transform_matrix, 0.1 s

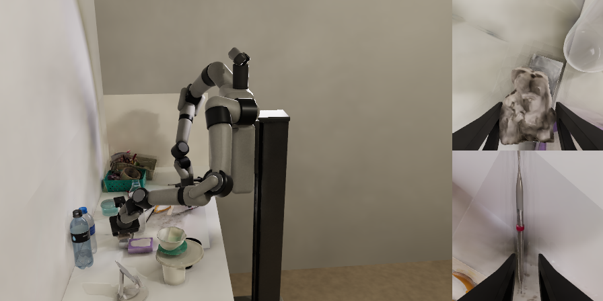R 240 -127 37, -1 2 -100, -57 82 2, 21. L 499 113 53, 17 -54 -82, -96 -29 0, 49. Base. Camera 285 1640 935, -11 -93 -34, -99 12 0
right matrix: -0.821 -0.570 -0.010 0.240 -0.570 0.821 0.023 -0.127 -0.006 0.025 -1.000 0.037; gripper: 0.021
left matrix: 0.236 -0.958 0.166 0.499 -0.788 -0.288 -0.544 0.113 0.568 -0.003 -0.823 0.053; gripper: 0.049
base: 0.000 0.000 0.000

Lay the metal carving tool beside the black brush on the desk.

right matrix: -0.821 -0.571 -0.008 0.240 -0.571 0.821 0.018 -0.128 -0.004 0.019 -1.000 0.037; gripper: 0.022
left matrix: 0.236 -0.958 0.166 0.499 -0.788 -0.288 -0.544 0.113 0.568 -0.003 -0.823 0.052; gripper: 0.007
